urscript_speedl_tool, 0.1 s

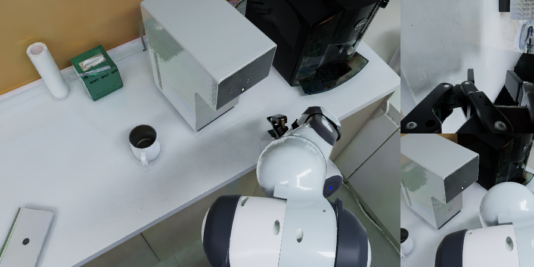R 223 973 550, -24 56 79, -15 -83 54, 41. Camera 1019, 0 88 47, 100 0 0

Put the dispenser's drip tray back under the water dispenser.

speedl(in_tool([0.081, -0.005, -0.013, 0.06, 0.09, -0.04]), a=5)
rq_move(128)
